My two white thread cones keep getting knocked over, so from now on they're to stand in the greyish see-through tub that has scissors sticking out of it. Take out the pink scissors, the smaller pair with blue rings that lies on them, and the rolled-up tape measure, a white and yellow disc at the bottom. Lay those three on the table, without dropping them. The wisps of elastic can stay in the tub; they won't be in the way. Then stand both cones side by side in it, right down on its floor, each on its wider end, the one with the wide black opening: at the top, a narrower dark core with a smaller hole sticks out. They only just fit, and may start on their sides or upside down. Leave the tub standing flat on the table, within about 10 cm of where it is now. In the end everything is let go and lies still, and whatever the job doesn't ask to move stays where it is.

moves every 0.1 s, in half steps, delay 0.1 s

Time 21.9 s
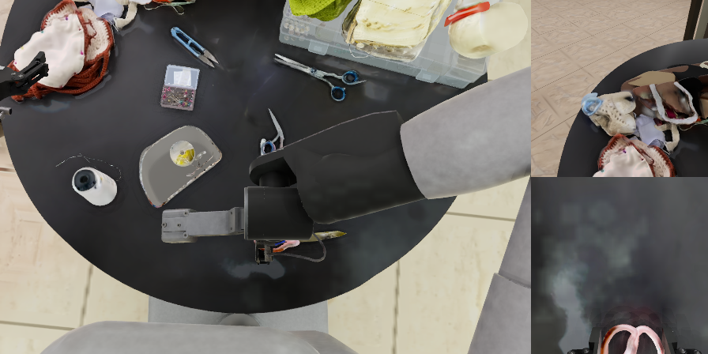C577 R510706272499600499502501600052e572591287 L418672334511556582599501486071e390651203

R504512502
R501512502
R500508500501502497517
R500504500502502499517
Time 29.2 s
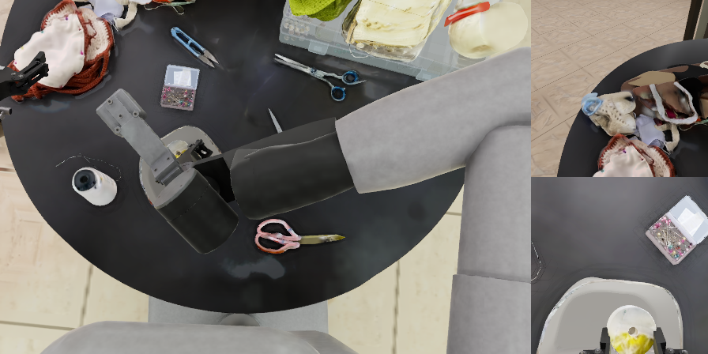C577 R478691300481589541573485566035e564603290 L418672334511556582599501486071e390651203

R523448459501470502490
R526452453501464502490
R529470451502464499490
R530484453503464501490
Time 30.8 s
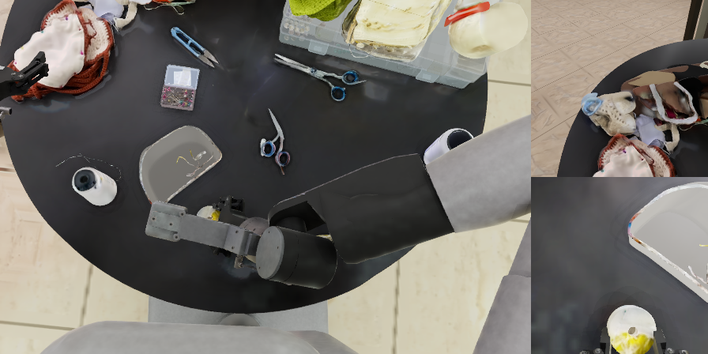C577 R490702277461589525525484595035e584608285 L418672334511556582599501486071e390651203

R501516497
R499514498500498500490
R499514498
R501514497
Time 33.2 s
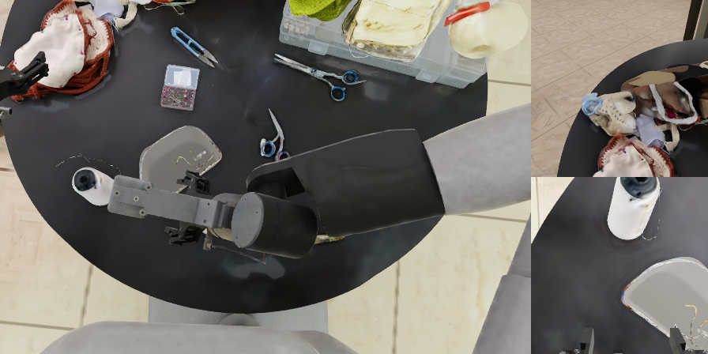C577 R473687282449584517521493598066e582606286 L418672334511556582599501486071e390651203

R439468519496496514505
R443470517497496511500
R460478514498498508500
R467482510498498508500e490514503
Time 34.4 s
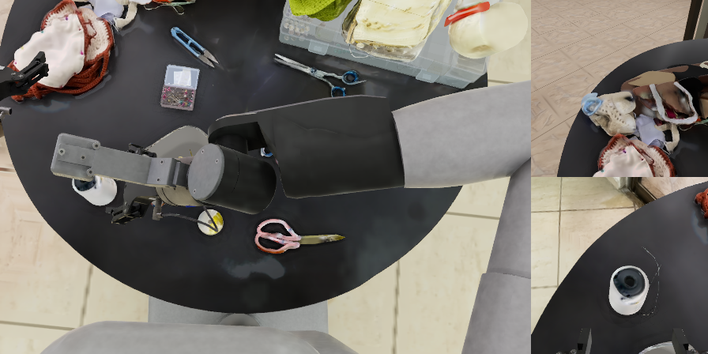C577 R456678287438577511517499599069e575608288 L418672334511556582599501486071e390651203

R488492502499498503500
R491496501
R494496501
R497498499
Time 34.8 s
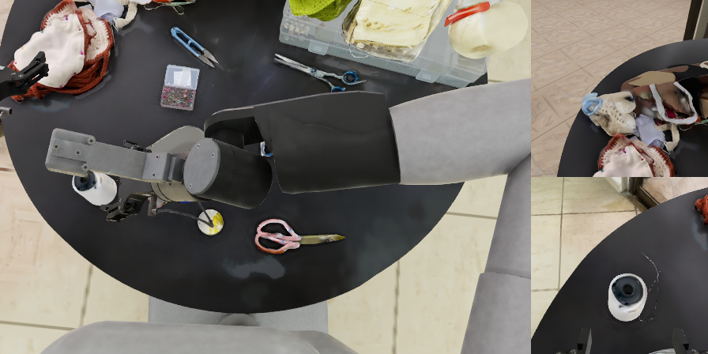C577 R455678288437577510516500599070e574608289 L418672334511556582599501486071e390651203

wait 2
R478516501
R457534506
R449552504
R451558503
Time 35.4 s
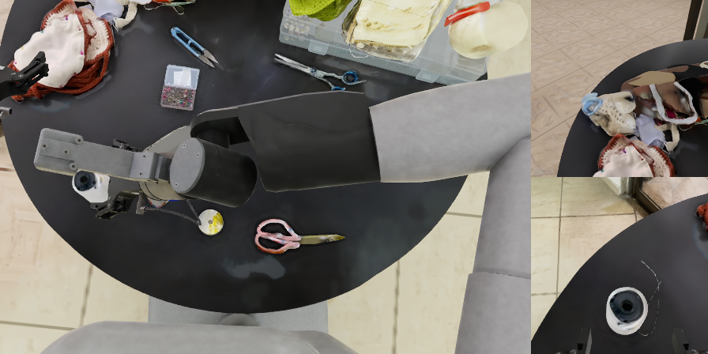C577 R448682290436576511516499599070e568611290 L418672334511556582599501486071e390651203

R467544498e466538501
R476534498e477534500
R475530501
R483520498498500501460
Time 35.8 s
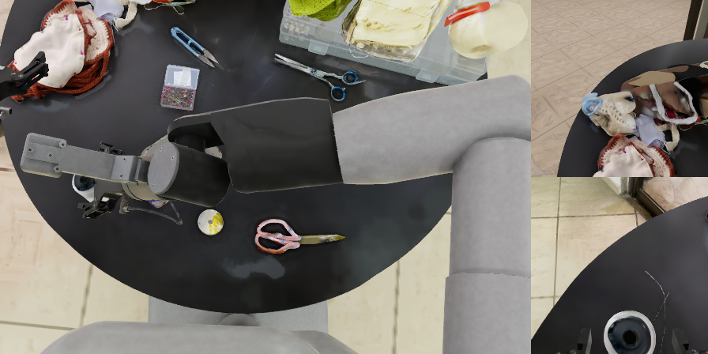C577 R442690290437577511516500599070e562617290 L418672334511556582599501486071e390651203

R494508497498500501460
R499502498500500500460
R500502500500500500460
R500502500500500500460
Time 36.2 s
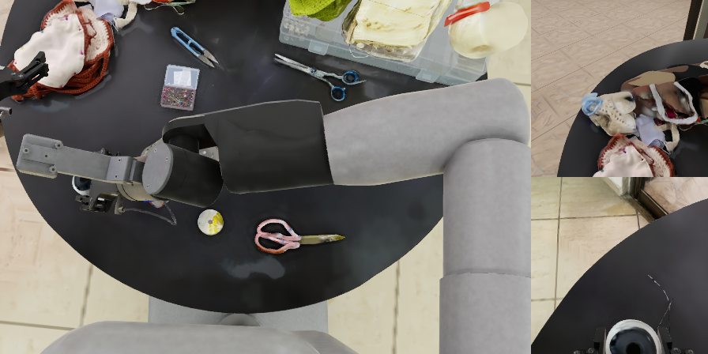C577 R441691290436576510516500599044e561618290 L418672334511556582599501486071e390651203

R502502499500500500460
R502486499
R502470499
R501452502
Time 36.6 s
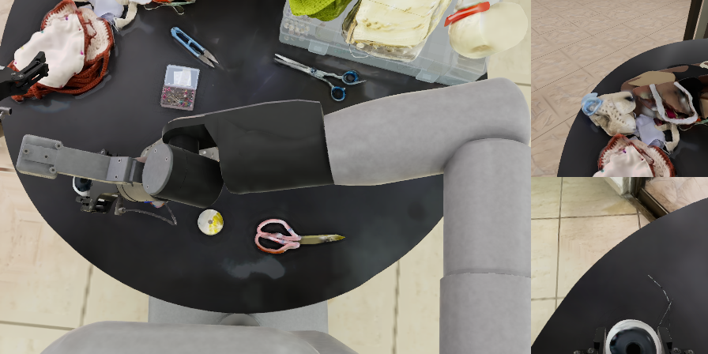C577 R441689289437577510516501599044e561617290 L418672334511556582599501486071e390651203

R499446503
R499464503e509496499
R499484503e506506499
hold
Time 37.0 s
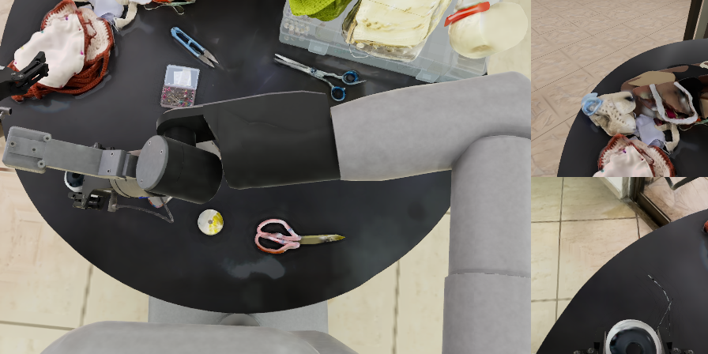C577 R441682290436577510516500599044e562615290 L418672334511556582599501486071e390651203

hold
R501496502
R501496502
hold
hold
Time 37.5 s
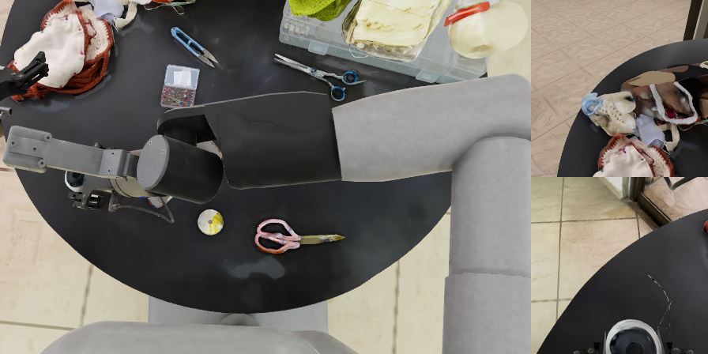C577 R441682290436576510516500599044e563614290 L418672334511556582599501486071e390651203

hold
R508476502
R516452504
R524424509501498502490
R529412511
R543426515503496501490e552476491
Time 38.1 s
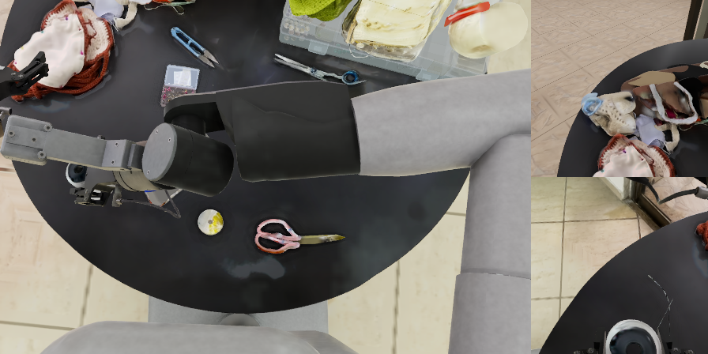C577 R446670290436577509515501599044e568610290 L418672334511556582599501486071e390651203

R556448517e563488485
R550470515498498501490
R552496514500496500490
R552514514
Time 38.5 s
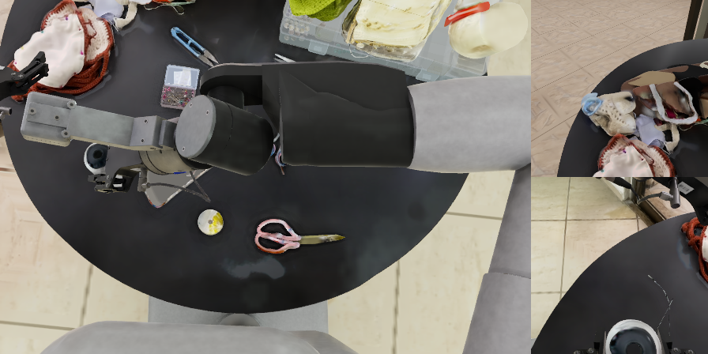C577 R456663293436576508511499599044e578607287 L418672334511556582599501486071e390651203

R551522512499498498490
R533516506
R524518505
R517520502
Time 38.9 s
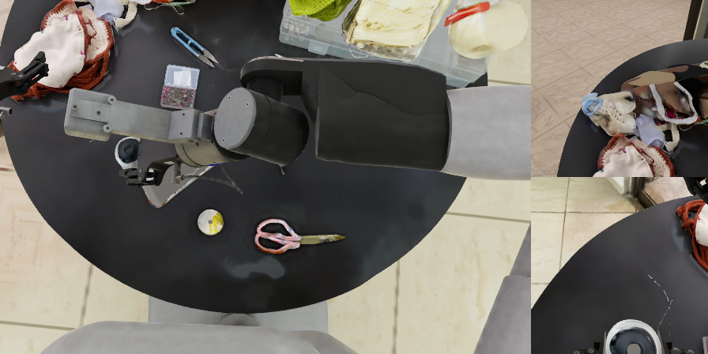C577 R463666295436577507510499599044e585607284 L418672334511556582599501486071e390651203

R516524500e516518491
R513520499498498501490e514518492
R511516498
R507512500
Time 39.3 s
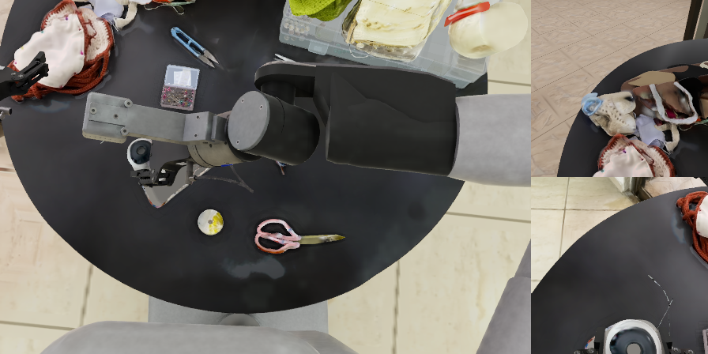C577 R466670296436576507510499600044e588609283 L418672334511556582599501486071e390651203

R506512499
R506512499
R506512499
R506510499
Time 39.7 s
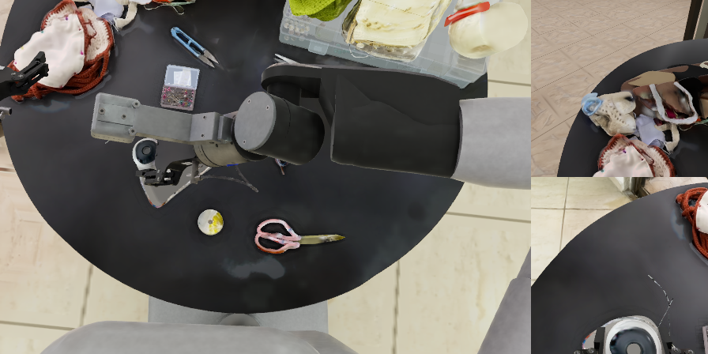C577 R467672296436576507510499600044e589610282 L418672334511556582599501486071e390651203

R503506498
R501504497
R500502496
R500502496
R499502498
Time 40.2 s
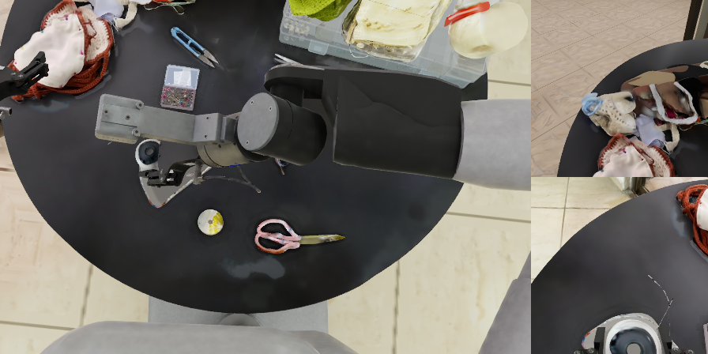C577 R468672296436576507510500600044e589611282 L418672334511556582599501486071e390651203

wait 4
R500524500
R500546500
R501556497
R500548496
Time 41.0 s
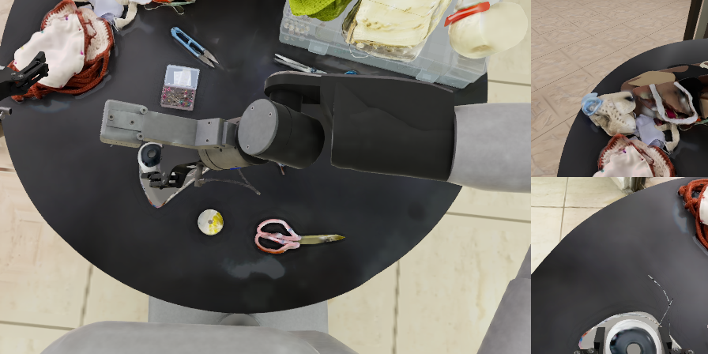C577 R468679296436576507510499600044e589613282 L418672334511556582599501486071e390651203

R498538497
R499522498
R500518500e499518498
R499518503e499520498
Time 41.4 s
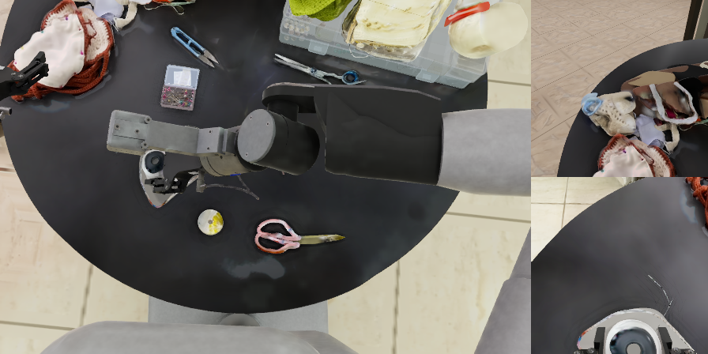C577 R468685296436576507509499600044e588616282 L418672334511556582599501486071e390651203

R500518500
R500514500
R499512498
R499512498
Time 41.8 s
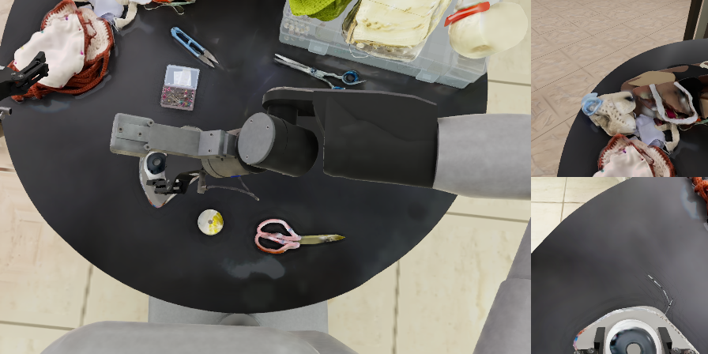C577 R468688296436576506510500600044e588618282 L418672334511556582599501486071e390651203

R498512501
R498512501
R500510500
R499504498
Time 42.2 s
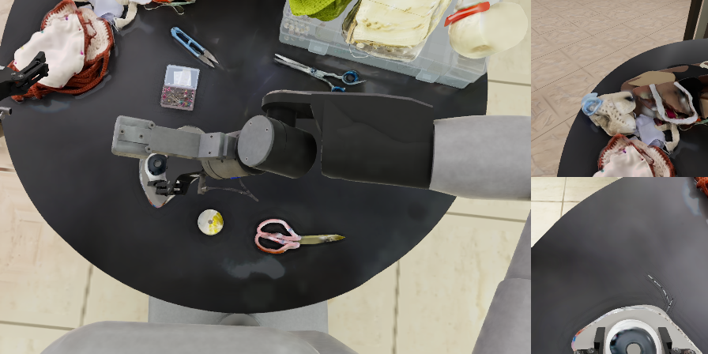C577 R468690296436576506510500600044e588619282 L418672334511556582599501486071e390651203

hold
hold
hold
R500500500500498500521
R500500500500498500521
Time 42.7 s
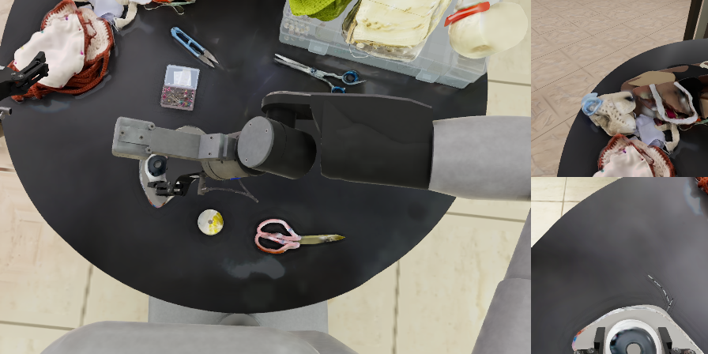C577 R467690296436576506509500600045e588619282 L418672334511556582599501486071e390651203

R501500502500500500519
R499500503500500500505
hold
hold
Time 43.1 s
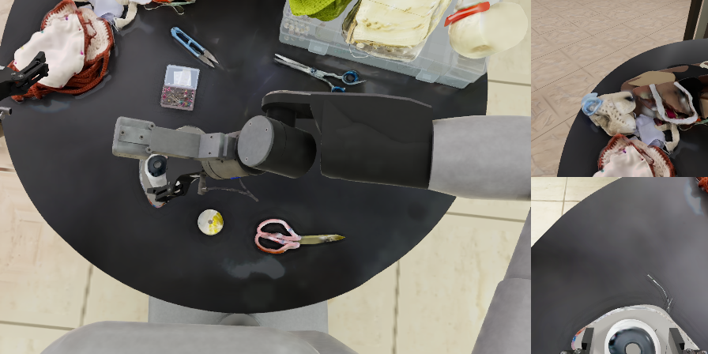C577 R468690296436576506509500600064e588619282 L418672334511556582599501486071e390651203

hold
R517472497
R535446496
R557430502501500495500
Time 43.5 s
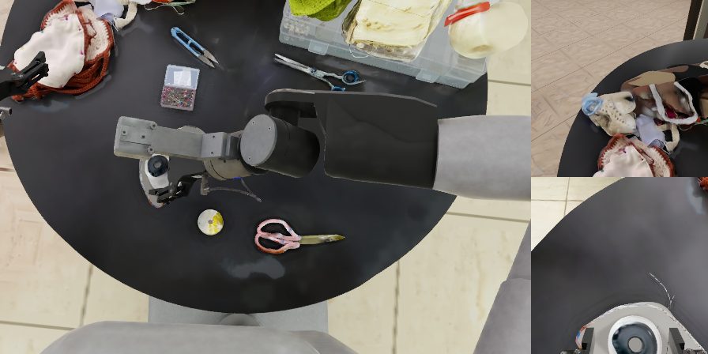C577 R471686295436577505509501600064e591616280 L418672334511556582599501486071e390651203

R567432505501500490500
R571454512503498482500e539464475
R574480517504496475500e523468484
R561492514503496477500
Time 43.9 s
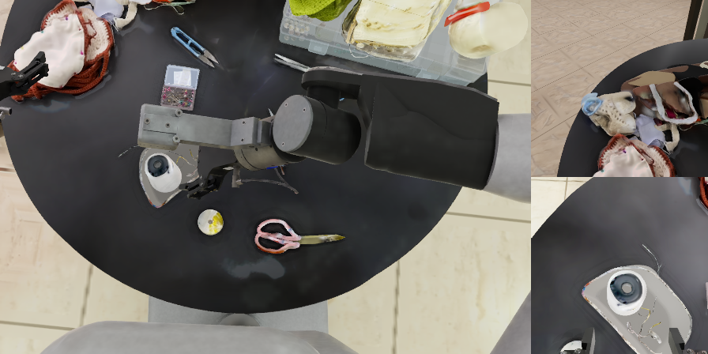C577 R485677296446584504506500600064e598608276 L418672334511556582599501486071e390651203

R562496515505496476500
R571500512503496473500
R560498512502498476500
R561496514502498476500
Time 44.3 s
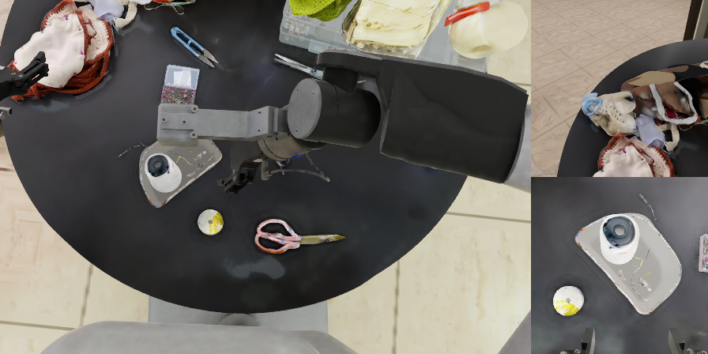C577 R497677298461592504503497600064e599601275 L418672334511556582599501486071e390651203

R571498515502496471500e494440497
R559498515502496476500e491438496
R561496518504496475505
R571496515504496470505
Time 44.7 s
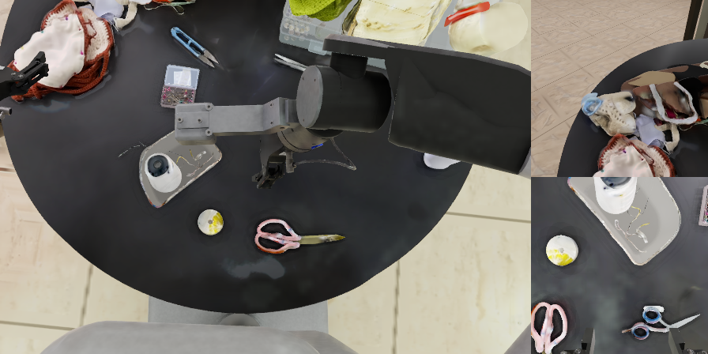C577 R510677299478598503499497600065e598592275 L418672334511556582599501486071e390651203

R561496514504496475500
R559498515504496475500
R570500513502496471500e477438492
R560498512502498476500e476438491
